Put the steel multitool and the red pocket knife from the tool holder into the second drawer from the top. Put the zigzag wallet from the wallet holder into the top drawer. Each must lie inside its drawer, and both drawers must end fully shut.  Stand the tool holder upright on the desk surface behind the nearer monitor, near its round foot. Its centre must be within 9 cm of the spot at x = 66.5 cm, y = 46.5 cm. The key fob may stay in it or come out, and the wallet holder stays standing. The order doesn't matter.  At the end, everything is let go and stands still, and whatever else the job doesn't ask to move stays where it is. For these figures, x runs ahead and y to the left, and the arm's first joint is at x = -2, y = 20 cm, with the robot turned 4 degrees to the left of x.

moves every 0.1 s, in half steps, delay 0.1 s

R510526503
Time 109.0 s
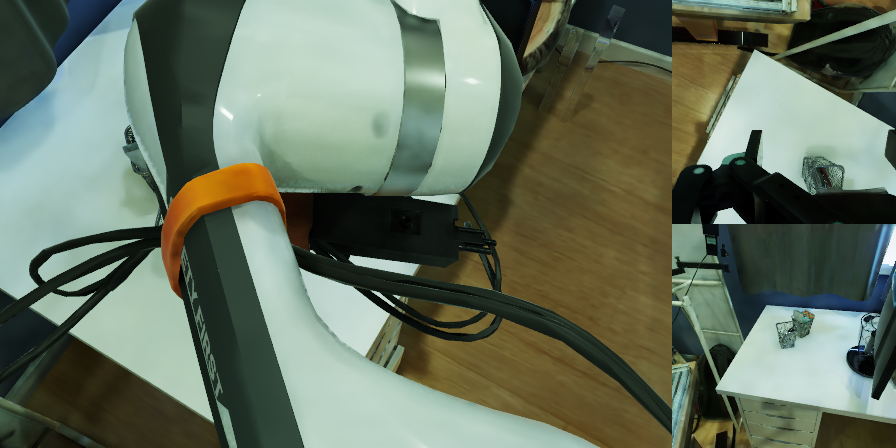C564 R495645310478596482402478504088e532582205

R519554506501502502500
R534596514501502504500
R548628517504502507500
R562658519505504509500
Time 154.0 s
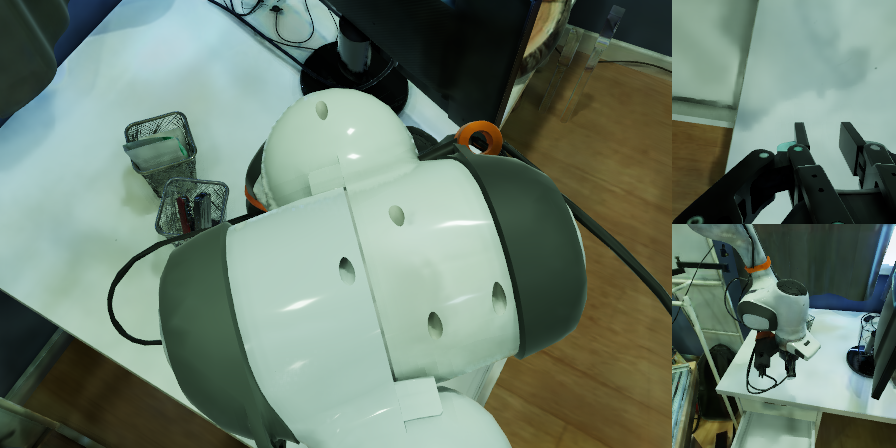C564 R512746352489599505404489527025e510591282

R350426598524498477500
R357432589532496483500e433506460
R366436578540494488500e440508461
R391450559546494493500
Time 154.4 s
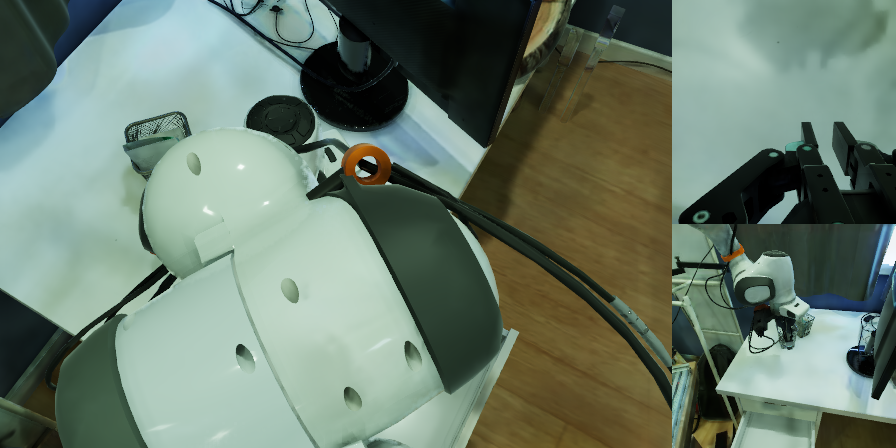C564 R485734362499598519403494523020e499589272

R411456543548492498500
R438470530542494498500
R457478521535494498500
R469484521529496498500
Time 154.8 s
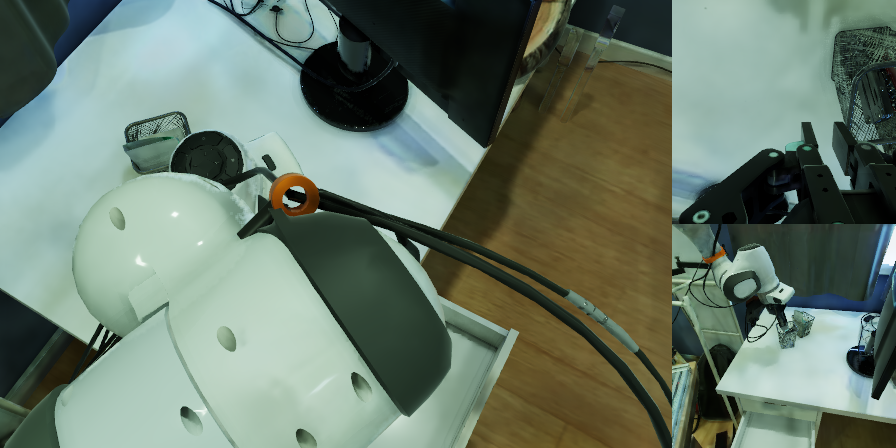C564 R472728364497592538402489517020e494589267

R474486524527496499500
R475492526525496500500
R472496524523496499500
R474508524519498500500
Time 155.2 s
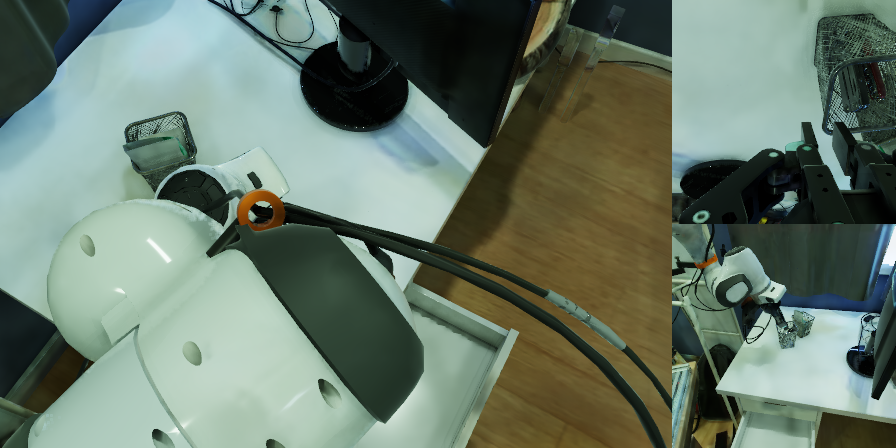C564 R469726365495588547402487514020e492590266

R474518524515498499500
R482530527511500501500
R490540531508500499500
R495532534506500500500
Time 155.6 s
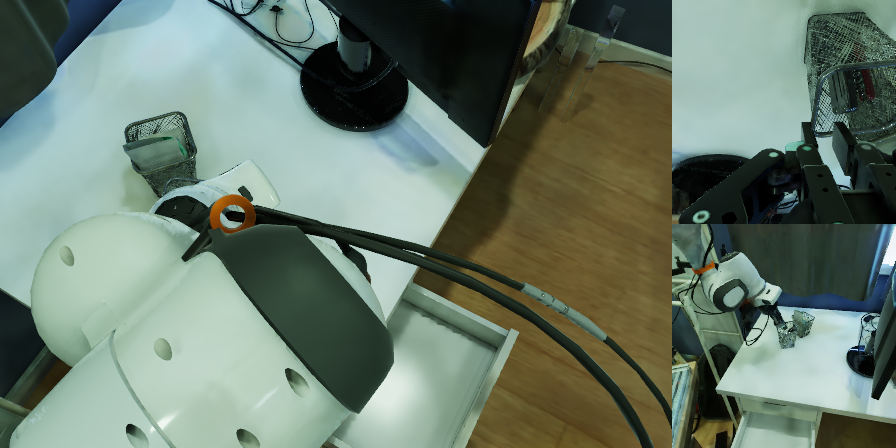C564 R466729364494585552402486512020e489593267

R493522536
R489512536
R486506532
R485504531
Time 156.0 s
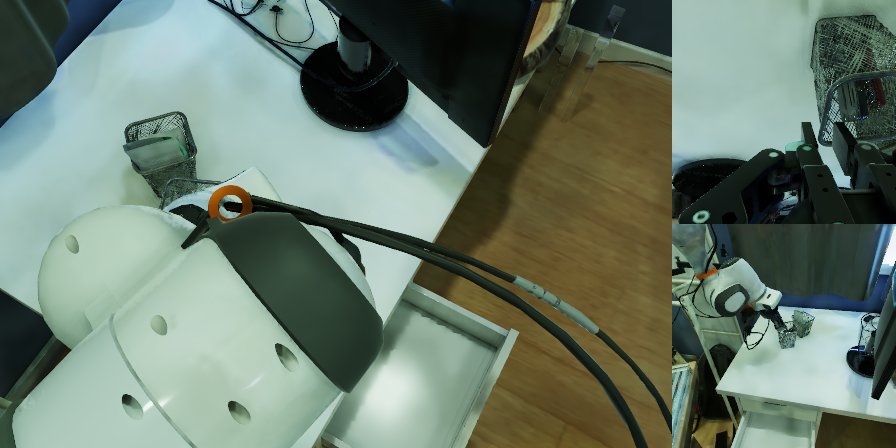C564 R467731365495585552402486512020e488594270

R487504530
R490506527
R494506519
R497504510
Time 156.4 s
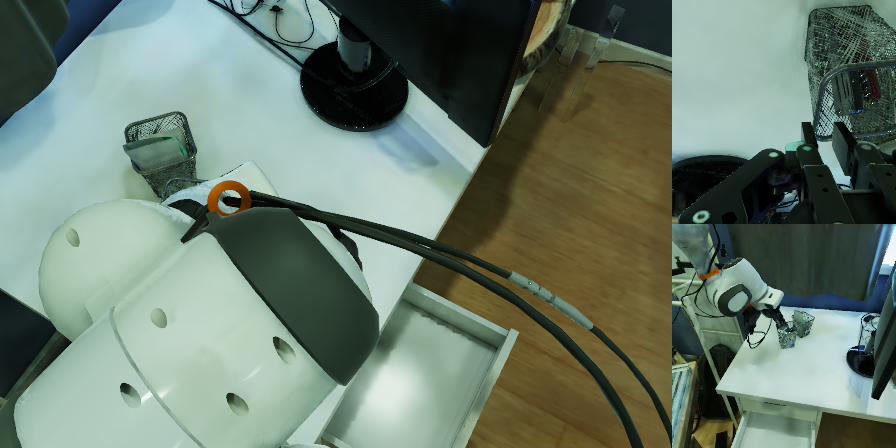C564 R466731368494584554402486512020e487596271

R499502503
hold
R499498496
R501496497
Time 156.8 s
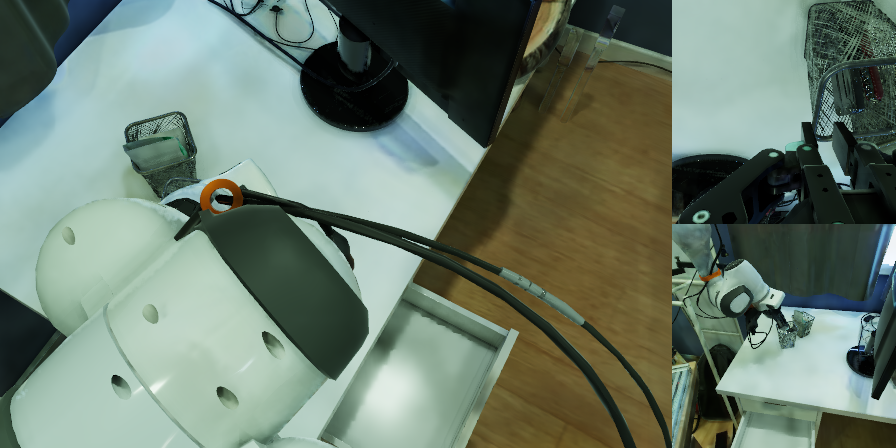C564 R465732369494584554402486512020e486597272

R501496497
R501496497
R501496497
R501496497
R501496497
R501496497
R501496497
R501496497
R501496497
R501498497
R501498497
R502500495
R502500495
R502502495
R503500497
hold
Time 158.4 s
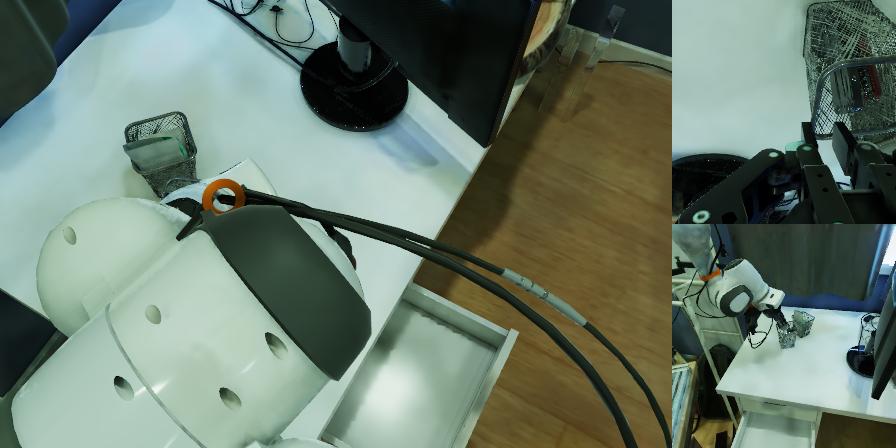C564 R466732369494584554402486512020e487596272

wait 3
R497514503
R494528506499502498500
R492540509
R491550511
R491556518
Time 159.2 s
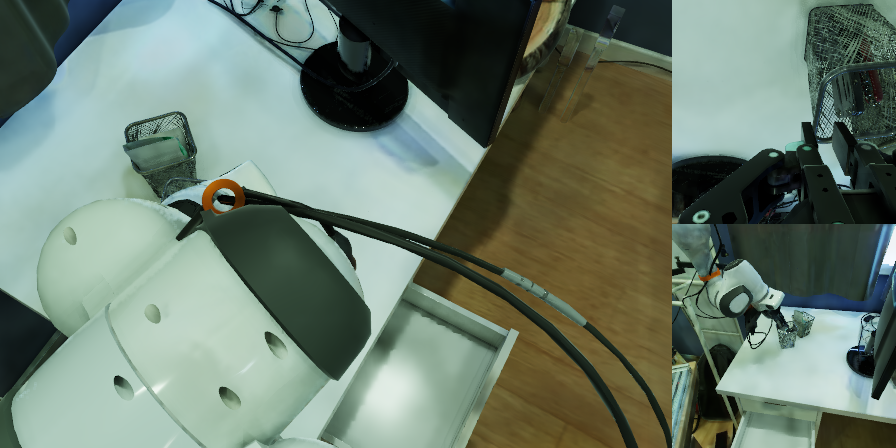C564 R466733368495584553402486512020e486597272

R491558524
R491556529
R491556529
R490546527
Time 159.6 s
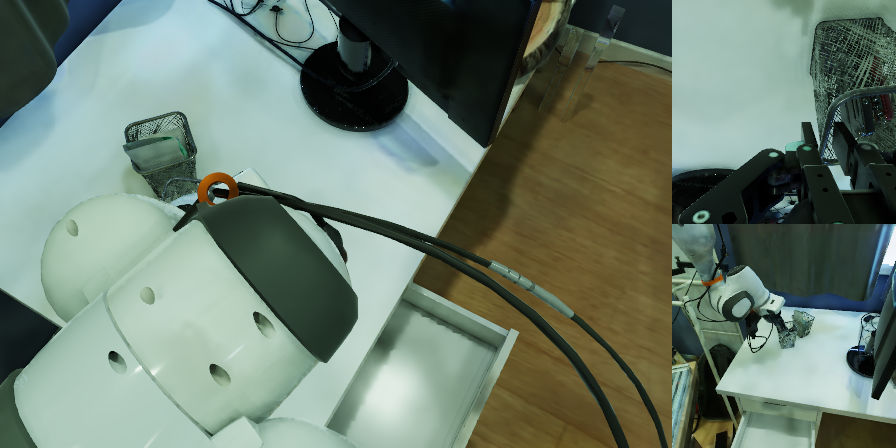C564 R466738368495585552402487512020e485600275

R489534523
R488526521505502502480
R487520517505502502480
R489518517505502502483
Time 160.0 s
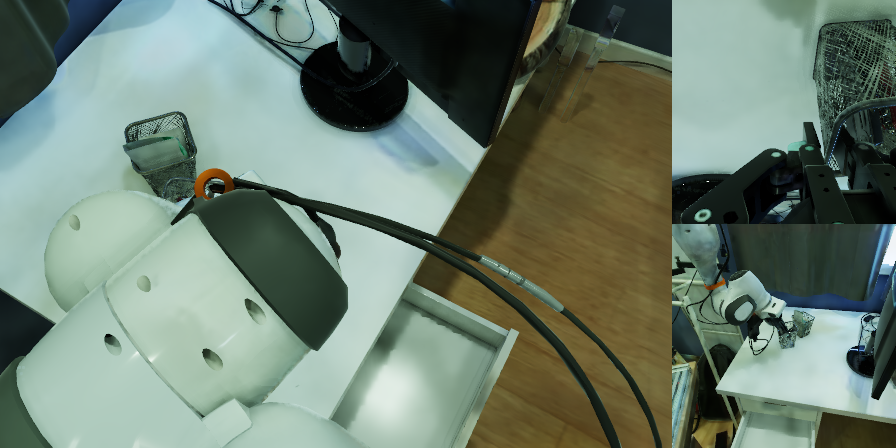C564 R465741370495585553402487512008e483603278

R493520515503502501493
R496520512503502501495
R494520508
R497520503
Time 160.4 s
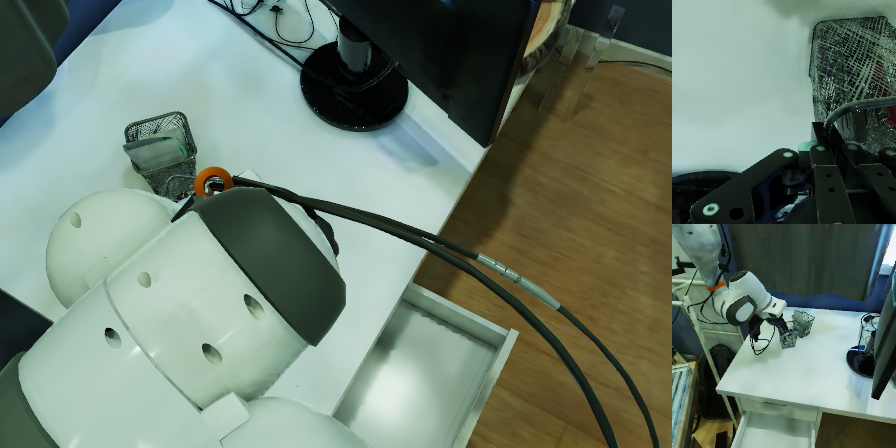C564 R465741371495584555402485512005e483603278

R499520498
R500500500500500500496
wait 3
R504488499
R508478497
R517474500
R527468504
R546462512
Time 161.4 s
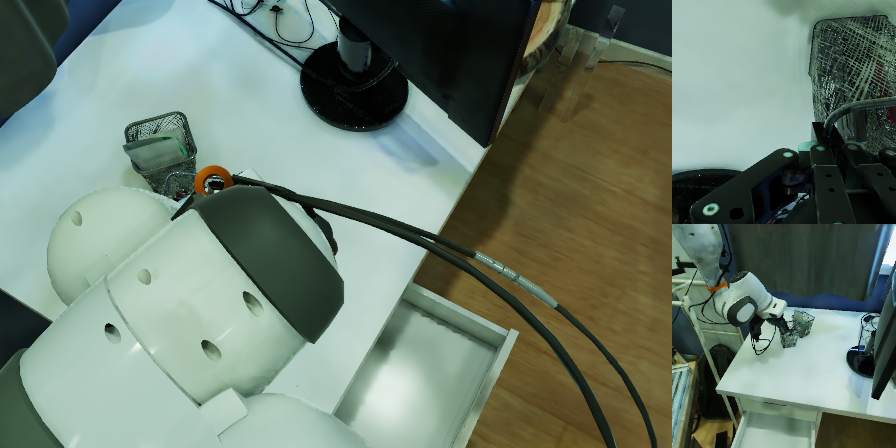C564 R465741372494583555402485513005e483604279

R565456516
R568452513
R562448508
R537450498
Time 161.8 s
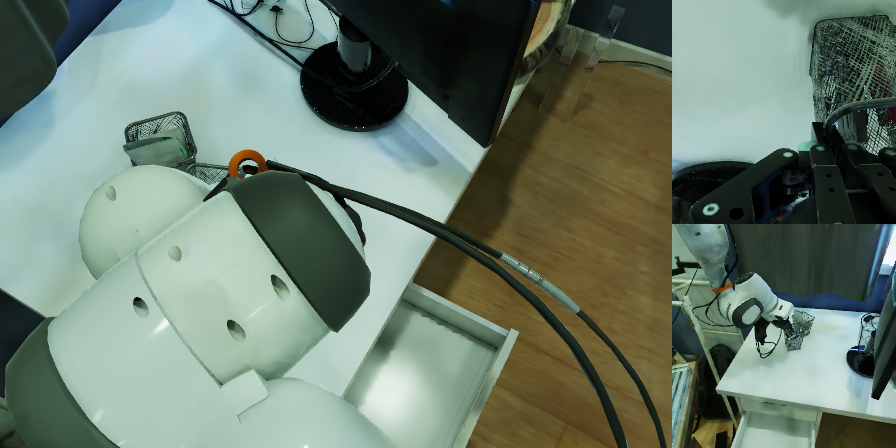C564 R475741377496583555402486514005e487603282

R515452488
R499454485501494504496
R494456483501494502495
R495456487
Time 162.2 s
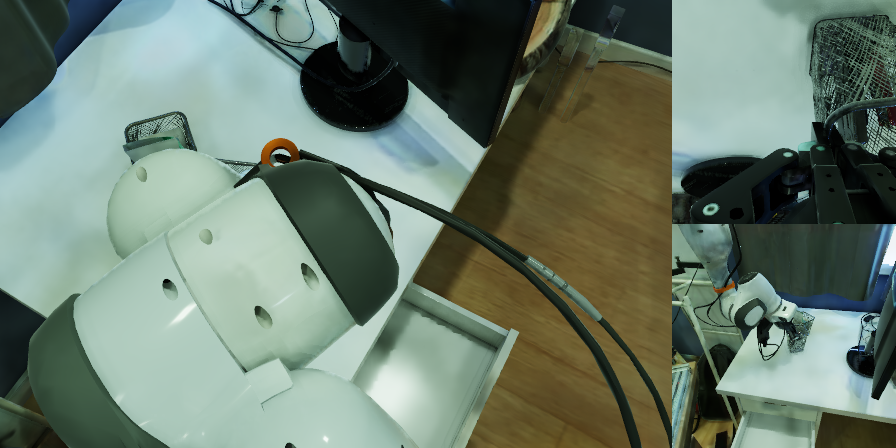C564 R477740377496584555402486515005e490602284

R500456487
R501458489
R498464494
R497472499
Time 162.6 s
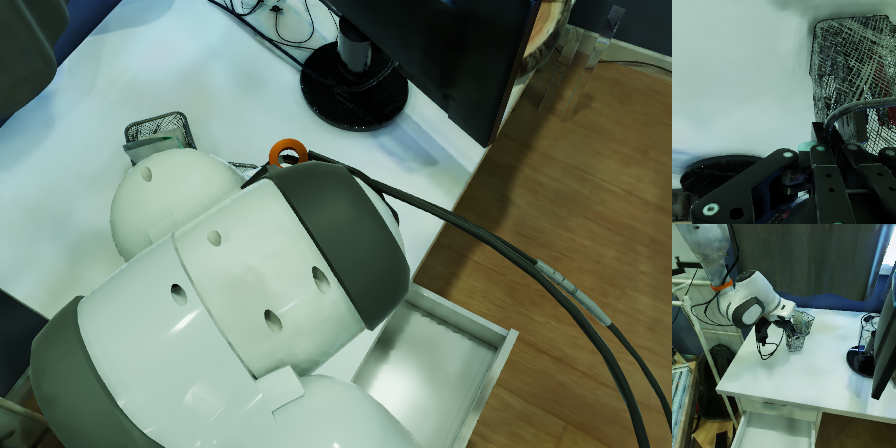C564 R477737375495584555402486513005e492600282

R497482503
R499494504
R499502504
R501506504
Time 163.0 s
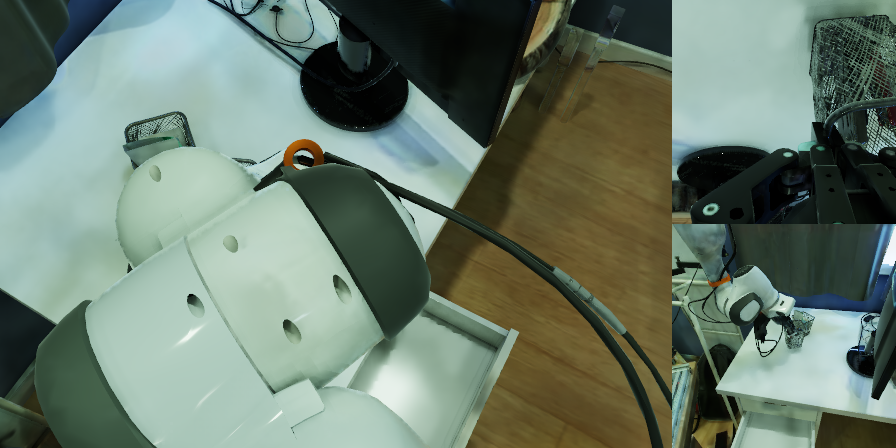C564 R476734375494583555402485512005e494597281

R501508504
R499506504
R500504506
R500504506
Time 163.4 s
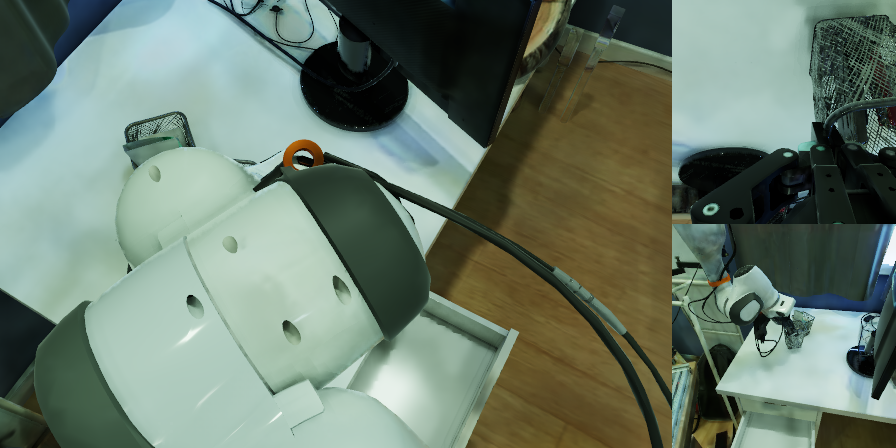C564 R476734375494584555402485512005e494597280

R498504507
R498504507
R498504507
R498504505
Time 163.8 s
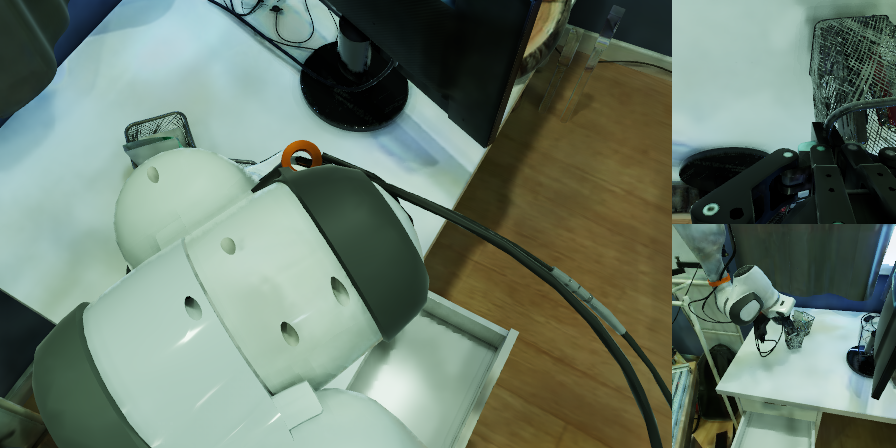C564 R476734375494583555402485512005e493597280

R499504504
R499504503
hold
hold
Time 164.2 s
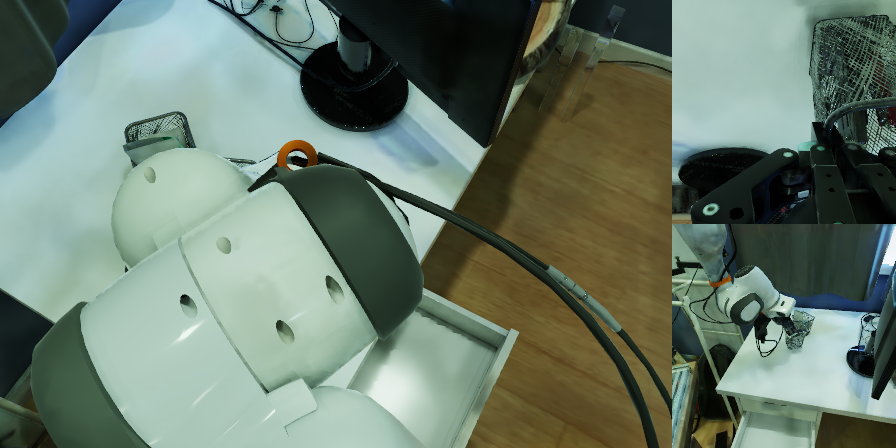C564 R476735376495583555402486512005e493598281

hold
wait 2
R520496497488508502496
R541494496477514501496
R568488494459524504496
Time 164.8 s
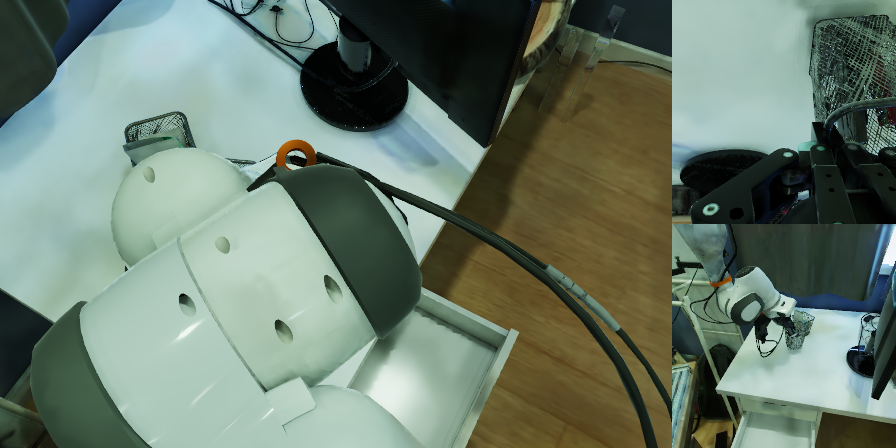C564 R478736375497586552402487515005e494597281

R587476493448532507496
R602466488439538508496
R609460486436542509496
R612464474434544510496
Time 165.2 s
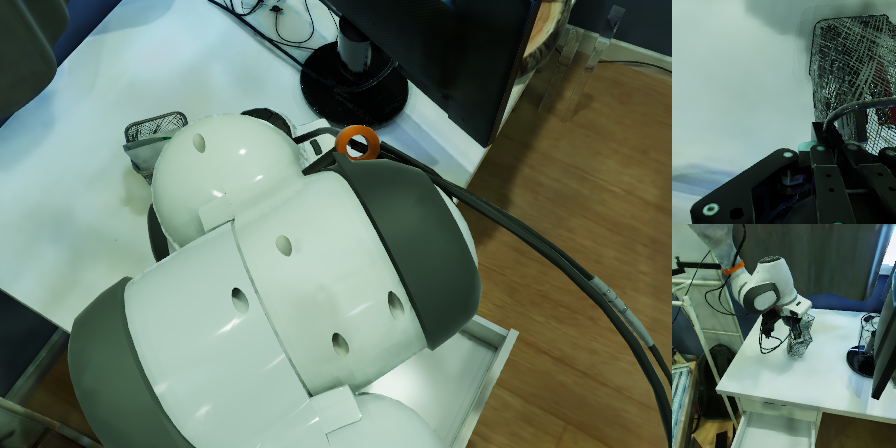C564 R493735375502597525406493534005e502593281

R610472462432548511496
R610482445434552510496
R612488432436554509496
R615496410439558508496
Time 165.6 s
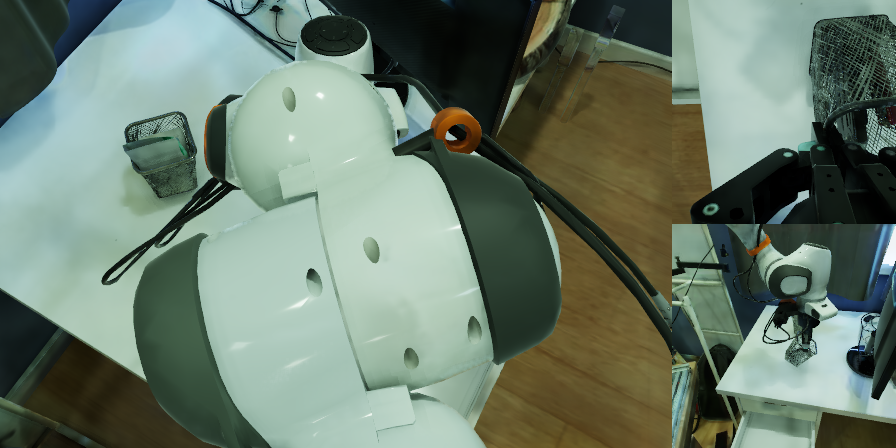C564 R510731368499600491417504556005e510591283

R619504396441560508496
R620512376443564507496
R619514362445568506496
R617516350449568505496
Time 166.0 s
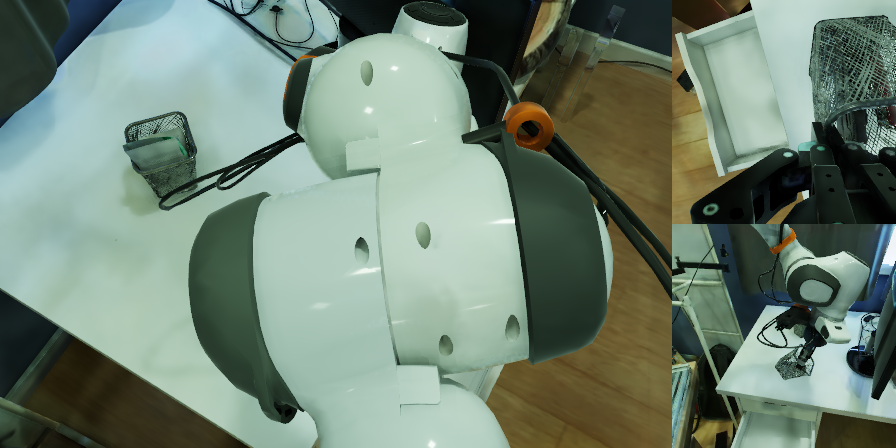C564 R526732354489594468433516573005e516592286

R614516338451568506496
R601526334453566506496e563506518
R593534335454564507496e564516527
R572556353456556509496
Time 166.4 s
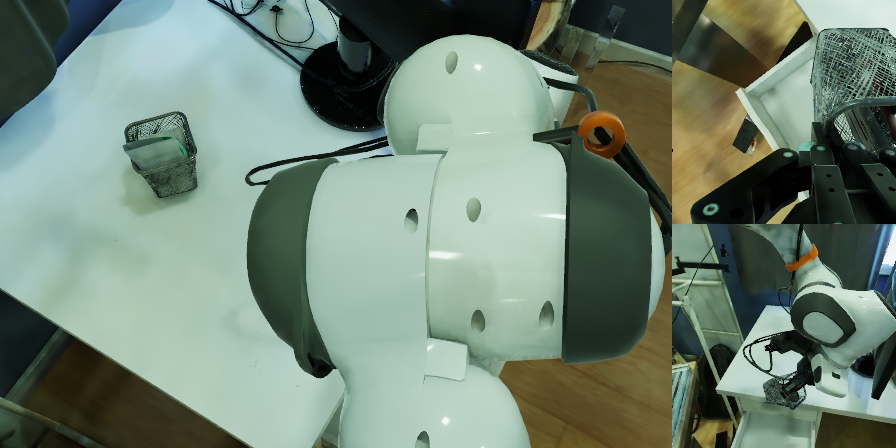C564 R545736331471583453461534585005e524594290

R554576369459548510496
R531602399464536512496
R514622419469524515496
R495638442474512515496
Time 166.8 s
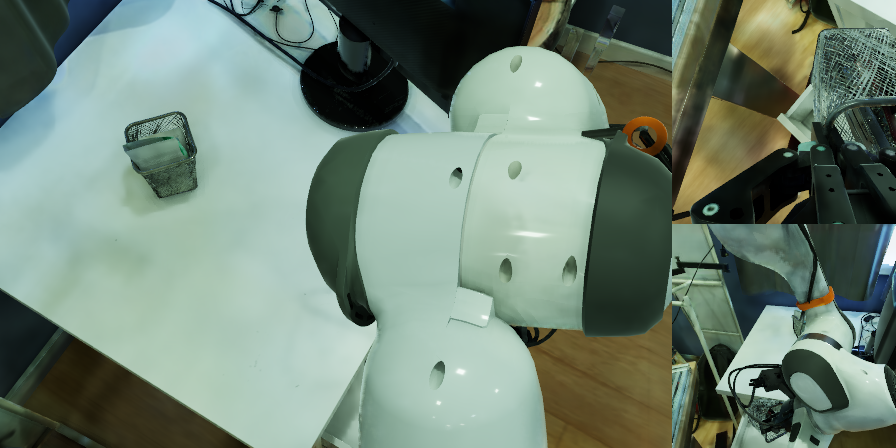C564 R553748315456575450478545586005e530603299

R486644460476506517496
R482648472481502517496
R481650477483500519496
R484646478484500520496
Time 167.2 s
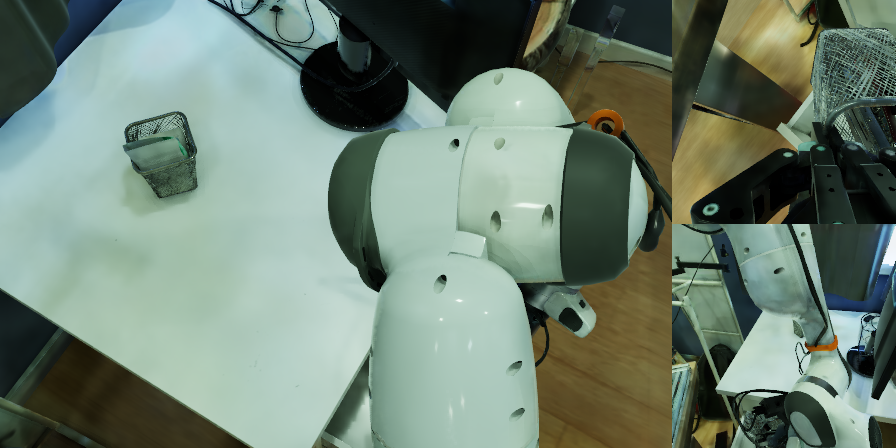C564 R551766311452569446477550583005e533618310

R486640477486502520496
R487624479485502518496
R487608479487504517496
R487580481489504517496e553596512
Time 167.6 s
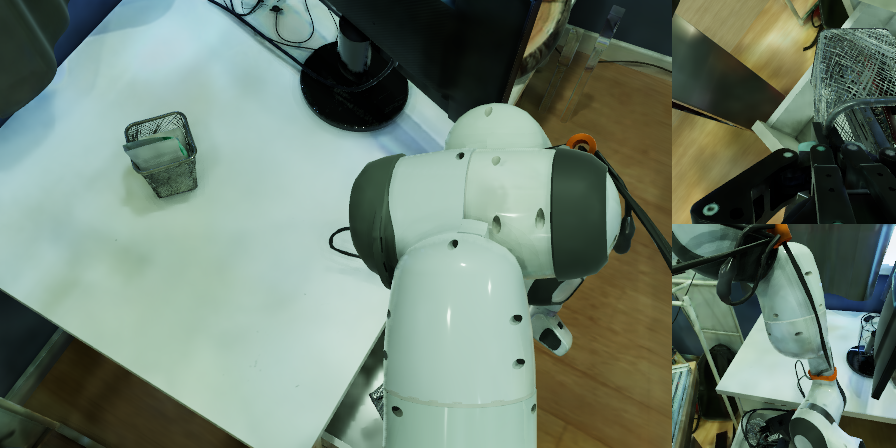C564 R549786310449563442473552581005e537637317

R488558483489504517496e548574505
R491534486488504519496
R495516487484504522496
R502504489478502529496
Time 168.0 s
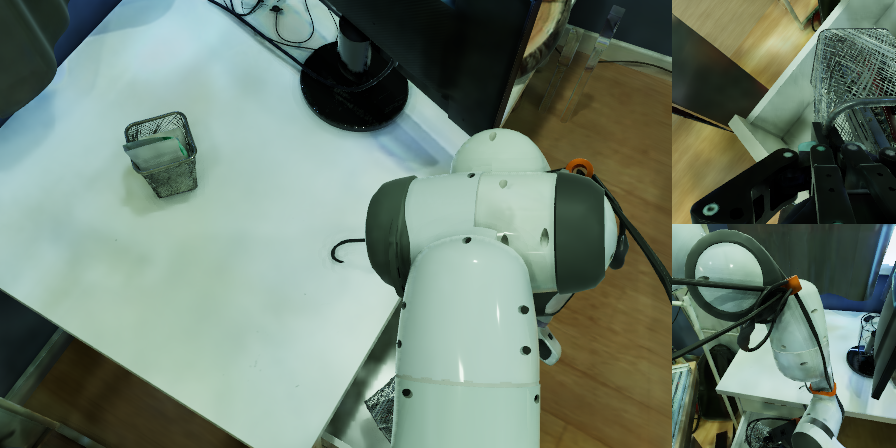C564 R548796310445559441471553580005e541650319

R511498488474502534496
R519498487469500540496
R523500488468500541496
R525502485467500539496
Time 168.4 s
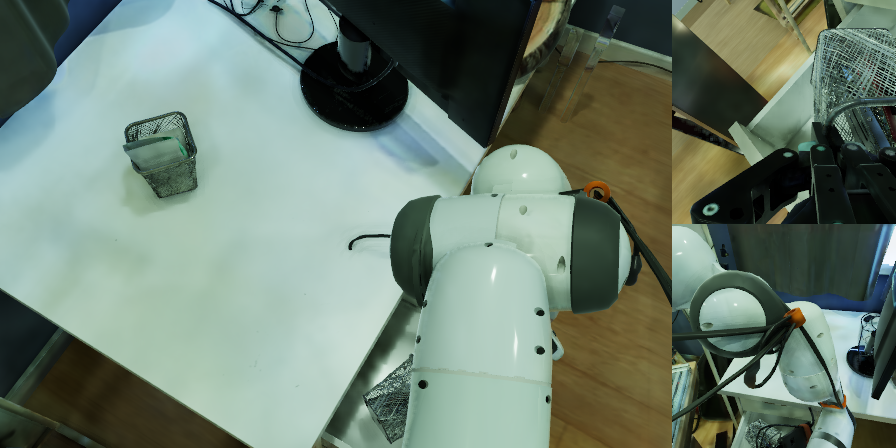C564 R548796312437546437464554576005e548660318

R523504486468500536496
R518504483472498529496
R511502483474498522496
R500500475477498514496e545566464
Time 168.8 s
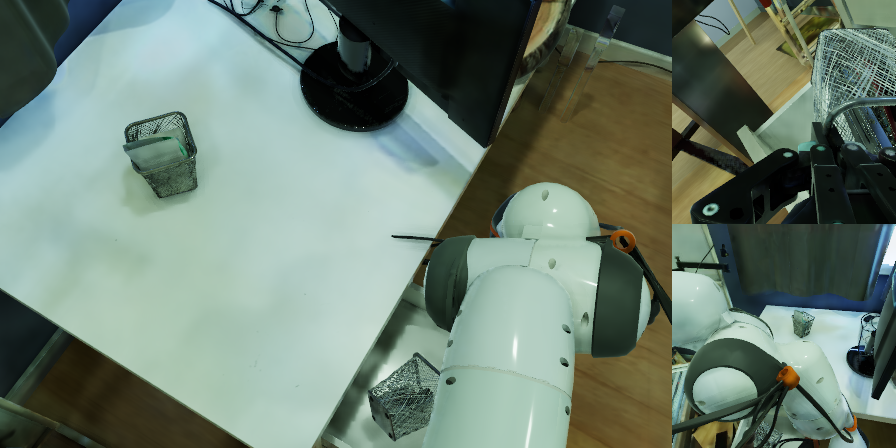C564 R551797313430528434454553571005e557675313

R488496470480498509496e534534476
R477492464483498506496
R472486461485500505496
R469486458484500503496
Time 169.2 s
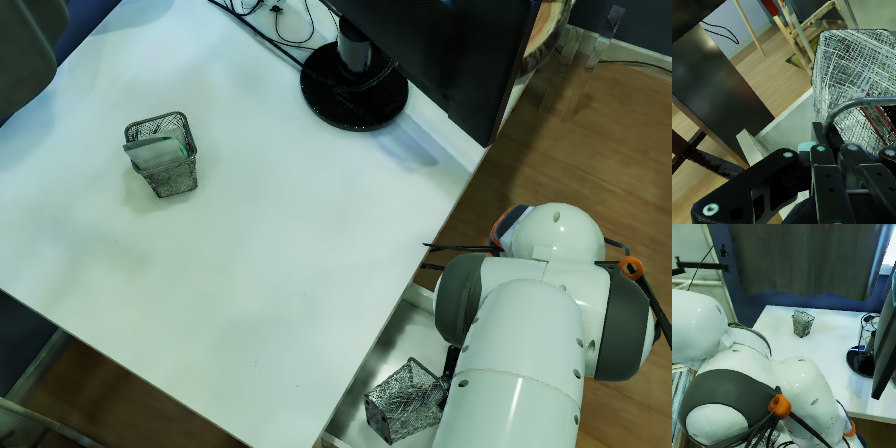C564 R548798311430523433451553569005e559681311

R466486450484500503496
R465486447485500501496
R465488447485498501496
R474488456489498499496e510474505
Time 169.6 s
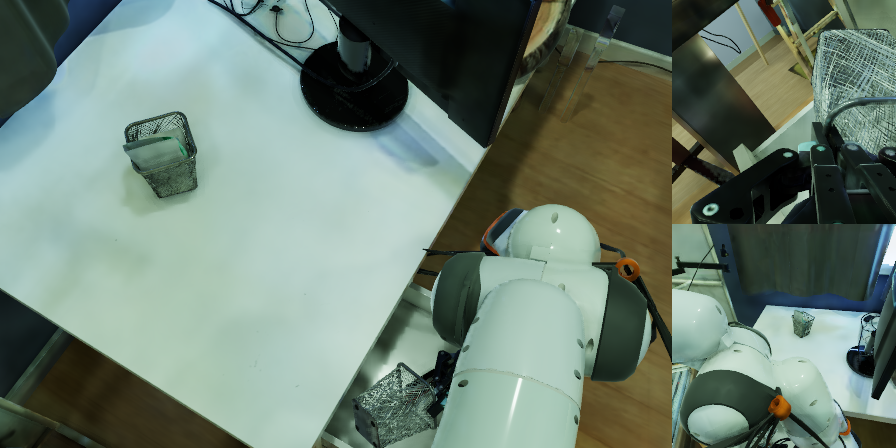C564 R543798308429519432450554568005e559681311

R483486463490498497496e514474504
R494486470490498497496
R500484475490500497496
R500484477490502497496
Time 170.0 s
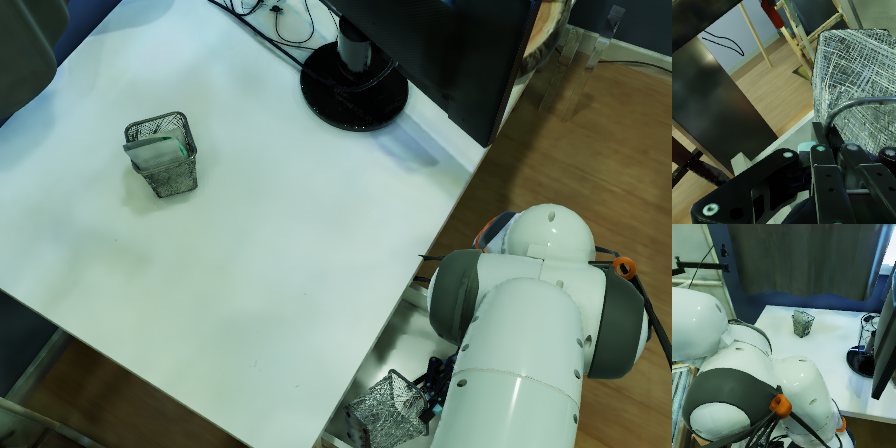C564 R541798307430518431449553567005e558680311

R500486475490502497496
R499488477492502496496
R498490482495502498496
R498494488
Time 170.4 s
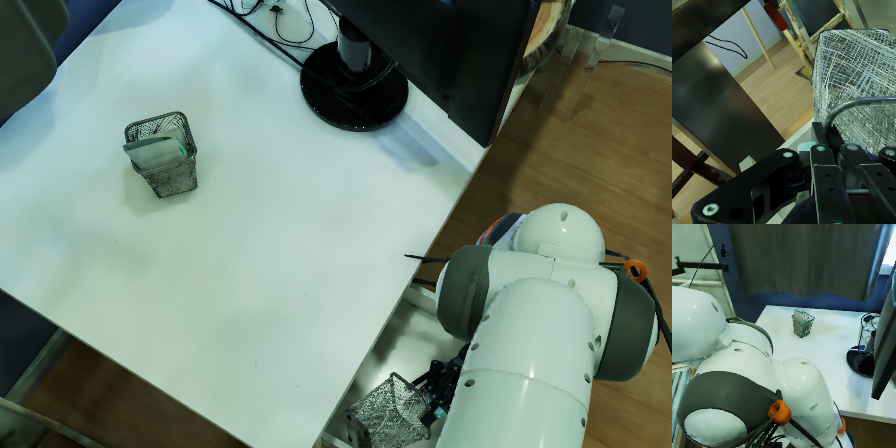C564 R541797305429517431450556566005e560678311

R497498492
hold
hold
hold
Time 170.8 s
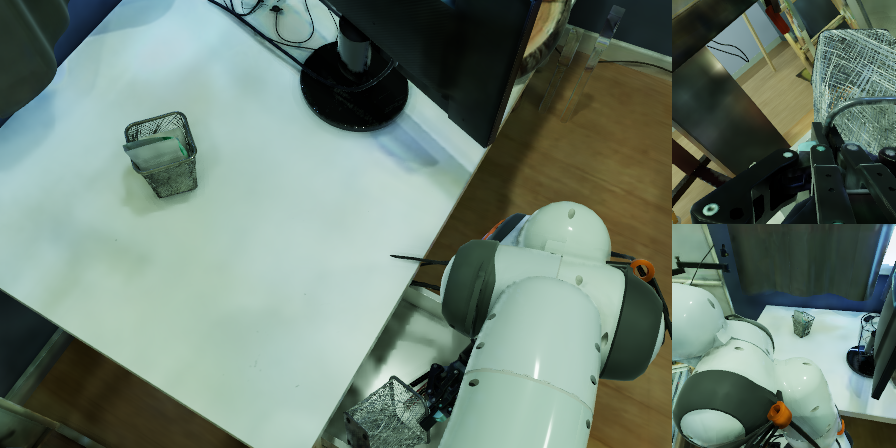C564 R541796304429517432450557566005e561677311

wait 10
R503502501
hold
hold
hold
hold
hold
R510472499503500501496
R519442500504498501496
R527394504518496502496
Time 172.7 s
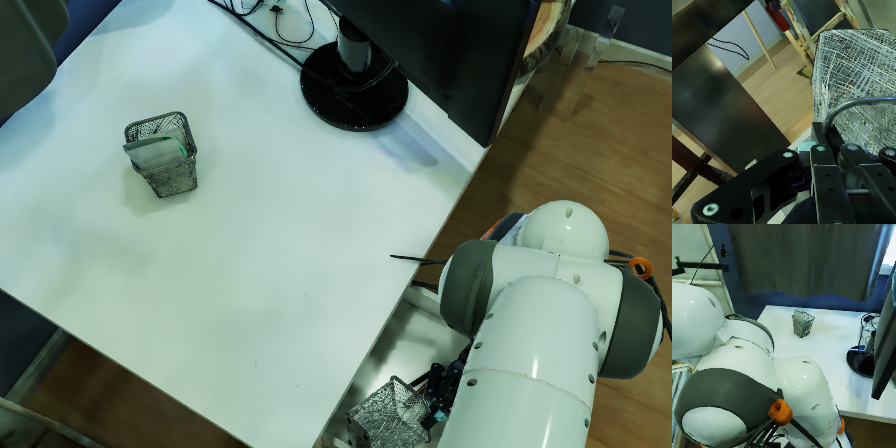C564 R542796304430518431451557565005e560673312

R530352507531494504496
R529318509544492504496
R525298506550490504496
R513296502554490503496
